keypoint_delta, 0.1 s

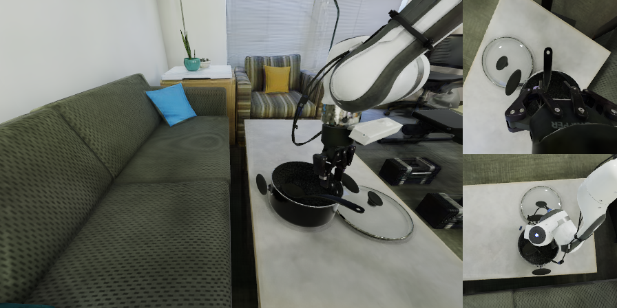R 284 354 403, 8 98 -20, -89 -2 -46, 55. Camera 521, 0 54 84, 100 1 0

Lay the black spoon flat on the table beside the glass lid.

R499498507500499502510502504
